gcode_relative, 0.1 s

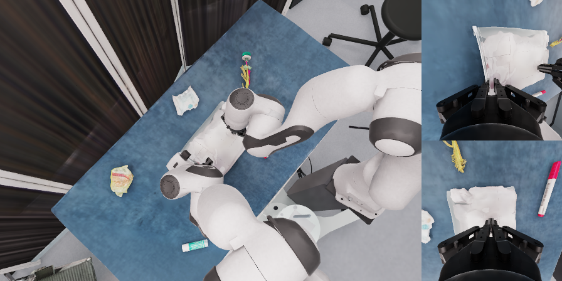R 463 -88 55, 0 0 -100, -100 -3 0, 1. L 445 93 34, -2 -42 -91, -4 -91 42, 10. Camera 303 217 1210, 17 -18 -97, -74 -67 0

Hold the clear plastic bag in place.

T1 G91 G1 X0.0 Y0.0 Z0.0 A0.0 B0.0 C0.0 S0.1
T2 G91 G1 X-0.3 Y9.9 Z0.5 A0.0 B0.0 C0.0 S0.0
